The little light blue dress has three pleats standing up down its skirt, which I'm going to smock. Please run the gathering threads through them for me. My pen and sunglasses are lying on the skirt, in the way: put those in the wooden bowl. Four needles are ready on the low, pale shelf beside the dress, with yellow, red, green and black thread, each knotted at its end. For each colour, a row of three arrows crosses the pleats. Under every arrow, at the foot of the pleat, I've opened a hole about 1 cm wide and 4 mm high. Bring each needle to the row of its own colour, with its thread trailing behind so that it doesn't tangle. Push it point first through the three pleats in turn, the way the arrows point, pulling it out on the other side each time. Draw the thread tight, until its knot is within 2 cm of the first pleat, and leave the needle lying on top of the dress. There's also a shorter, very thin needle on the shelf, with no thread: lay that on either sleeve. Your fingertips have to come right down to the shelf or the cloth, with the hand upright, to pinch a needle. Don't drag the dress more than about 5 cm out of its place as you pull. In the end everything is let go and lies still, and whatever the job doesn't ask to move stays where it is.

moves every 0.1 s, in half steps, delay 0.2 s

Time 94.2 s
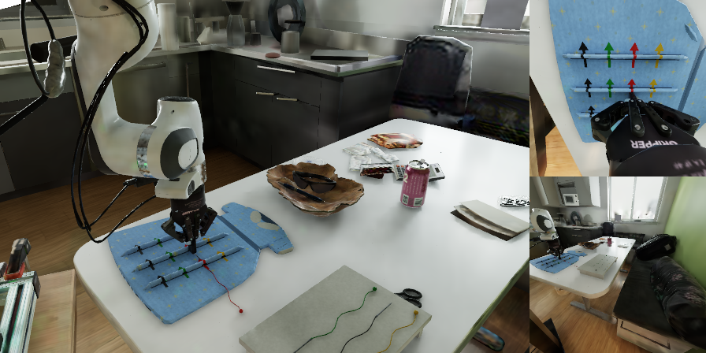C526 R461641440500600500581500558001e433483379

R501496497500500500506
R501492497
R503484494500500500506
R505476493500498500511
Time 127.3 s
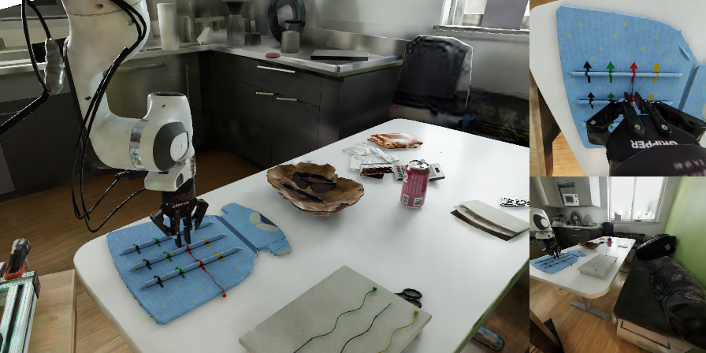C526 R454640446499600500582501557021e431483382

R503508501
R503514501
R503514501
R503514501
R504514503
R504512503
R504512503
R505508504
R505504504
R505502504
hold
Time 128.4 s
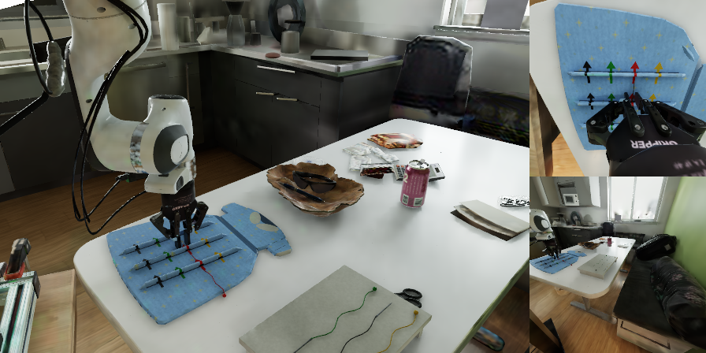C526 R454642446499600500582501557020e431484383

hold
hold
hold
hold
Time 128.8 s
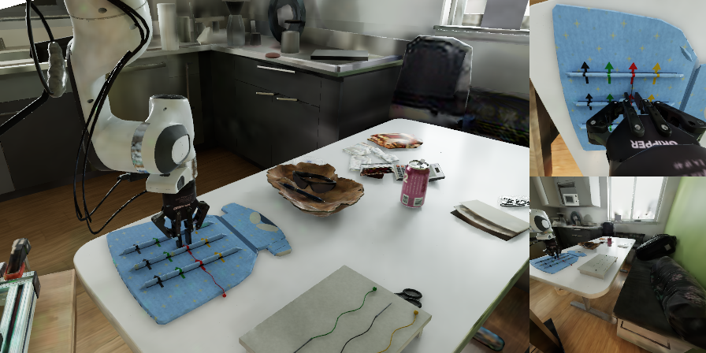C526 R455642446499600500583501556020e431484383

R499502498499502498479
R499502498500502500480
R499502498500500500483
R500500500
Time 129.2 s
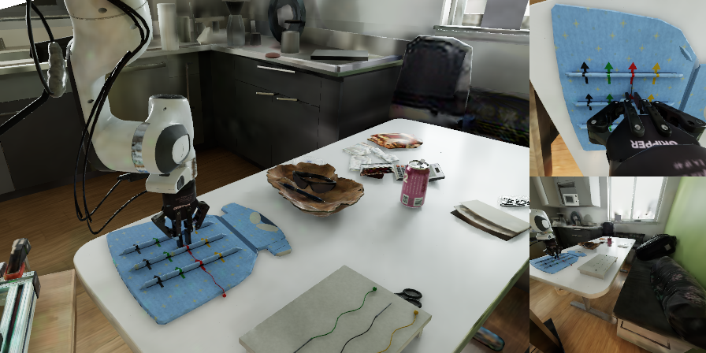C526 R455642446500600500583500556012e431484383

R500500500500500500506
R500500500500500500506
R500500500500500500505
hold
